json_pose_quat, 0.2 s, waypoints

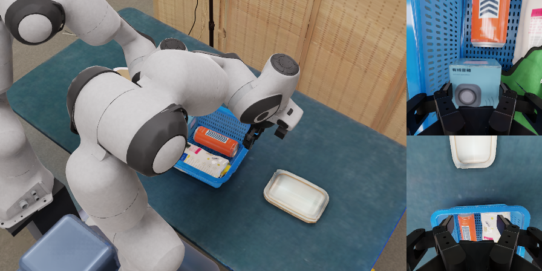R 458 -269 208, 4 17 -98, -100 -6 -6, 66. L 481 21 72, 9 1 -100, -98 -18 -9, 62. Camera -243 -624 1204, 49 38 -79, 61 -79 0
{"right": {"position": [0.458, -0.269, 0.208], "rotation": [0.077, -0.727, 0.681, 0.041], "gripper": 0.066}, "left": {"position": [0.481, 0.021, 0.072], "rotation": [0.032, -0.766, 0.641, -0.033], "gripper": 0.062}}

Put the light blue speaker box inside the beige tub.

{"right": {"position": [0.462, -0.254, 0.207], "rotation": [0.104, -0.735, 0.668, 0.046]}, "left": {"position": [0.477, 0.019, 0.111], "rotation": [0.029, -0.766, 0.642, -0.028], "gripper": 0.022}}
